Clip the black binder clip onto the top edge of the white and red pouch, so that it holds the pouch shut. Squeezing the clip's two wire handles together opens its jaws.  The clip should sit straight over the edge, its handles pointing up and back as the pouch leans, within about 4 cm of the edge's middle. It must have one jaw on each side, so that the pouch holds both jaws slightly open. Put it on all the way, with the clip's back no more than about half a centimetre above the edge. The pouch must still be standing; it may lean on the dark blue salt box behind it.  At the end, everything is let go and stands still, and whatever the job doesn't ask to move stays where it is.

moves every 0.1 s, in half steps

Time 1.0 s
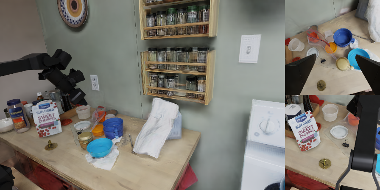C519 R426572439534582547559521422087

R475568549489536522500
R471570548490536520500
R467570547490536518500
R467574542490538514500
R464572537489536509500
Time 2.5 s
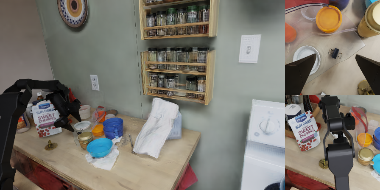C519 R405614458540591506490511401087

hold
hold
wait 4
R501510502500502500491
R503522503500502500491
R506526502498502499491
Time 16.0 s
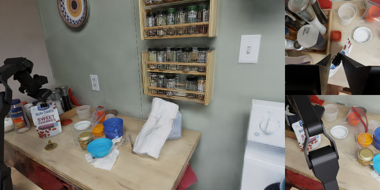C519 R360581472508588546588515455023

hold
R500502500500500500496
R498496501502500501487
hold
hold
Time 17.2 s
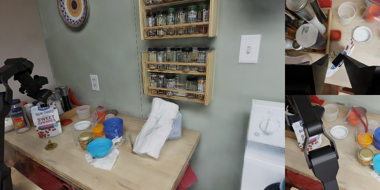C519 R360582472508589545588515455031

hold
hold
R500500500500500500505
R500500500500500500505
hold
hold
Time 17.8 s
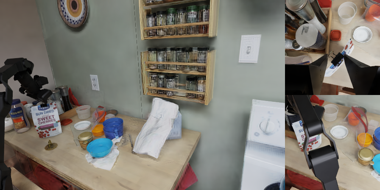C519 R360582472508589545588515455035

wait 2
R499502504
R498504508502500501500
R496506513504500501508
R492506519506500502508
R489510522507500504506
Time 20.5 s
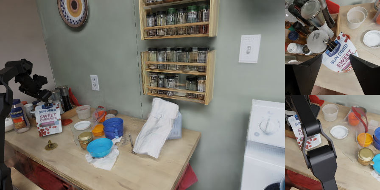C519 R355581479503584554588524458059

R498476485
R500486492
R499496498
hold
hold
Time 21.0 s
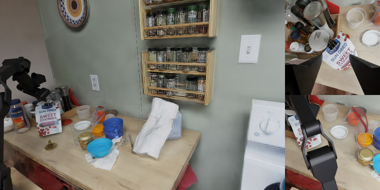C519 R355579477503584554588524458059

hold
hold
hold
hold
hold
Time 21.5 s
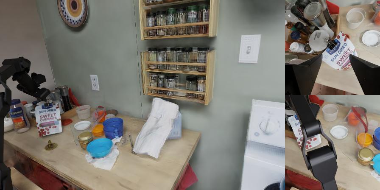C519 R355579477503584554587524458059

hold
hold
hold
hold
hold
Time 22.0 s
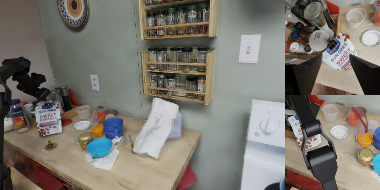C519 R355579477503584554587524458059

done
